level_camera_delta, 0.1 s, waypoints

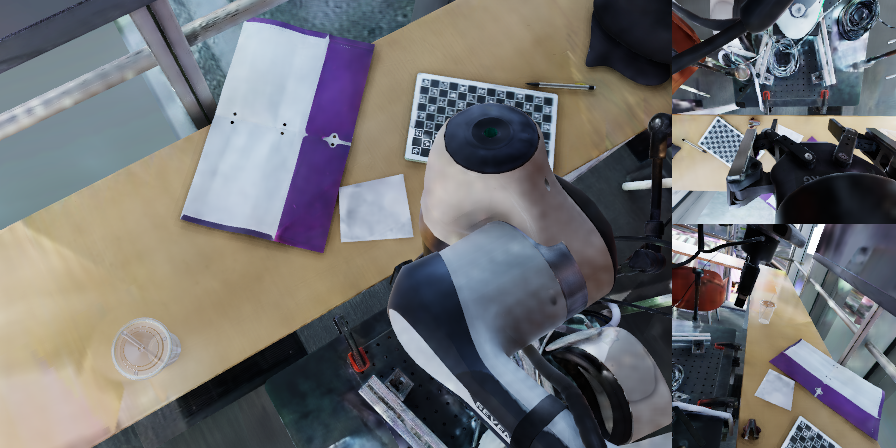R 148 689 110, 10 99 -14, -86 1 -51, 85. Camera 989, 0 97 25, 100 0 0

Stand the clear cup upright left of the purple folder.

R439540492476531508500
